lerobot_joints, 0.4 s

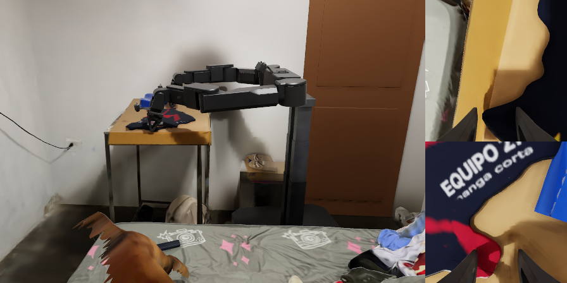R joints -80 59 80 -75 -85 -7 74, 535 -423 17, 26 5 -96, 15 -99 -1, 36. L joints 86 0 -88 48 88 56 -72, 636 15 18, 27 3 -96, 13 -99 1, 35. Camera 530 1783 585, -10 -93 -34, -99 11 0
{"right_j1.pos": -80.2, "right_j2.pos": 58.8, "right_j3.pos": 80.3, "right_j4.pos": -75.2, "right_j5.pos": -85.2, "right_j6.pos": -7.3, "right_j7.pos": 74.3, "right_grip.pos": 36, "left_j1.pos": 85.9, "left_j2.pos": 0.2, "left_j3.pos": -87.7, "left_j4.pos": 48.2, "left_j5.pos": 87.8, "left_j6.pos": 55.8, "left_j7.pos": -71.6, "left_grip.pos": 35}

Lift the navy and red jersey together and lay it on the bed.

{"right_j1.pos": -79.4, "right_j2.pos": 58.6, "right_j3.pos": 80.6, "right_j4.pos": -75.2, "right_j5.pos": -84.9, "right_j6.pos": -7.6, "right_j7.pos": 73.7, "right_grip.pos": 0, "left_j1.pos": 85.3, "left_j2.pos": 0.1, "left_j3.pos": -87.8, "left_j4.pos": 47.9, "left_j5.pos": 87.6, "left_j6.pos": 55.9, "left_j7.pos": -72.0, "left_grip.pos": 0}
